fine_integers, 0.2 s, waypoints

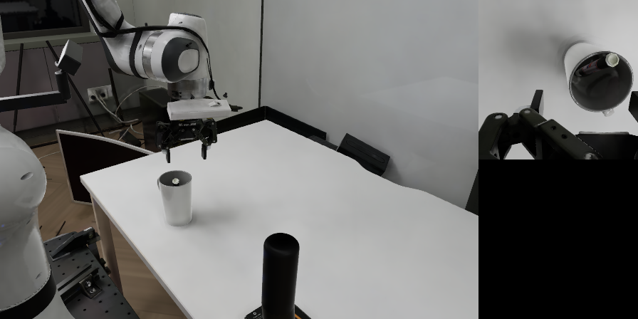R 438 216 175, -7 2 -100, -94 33 7, 84. Camera -14 -527 630, 57 68 -47, 77 -64 0
43824,21597,17486,17947,-25187,-898,8353

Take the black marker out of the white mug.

43096,21323,17329,16697,-24881,-9,8417
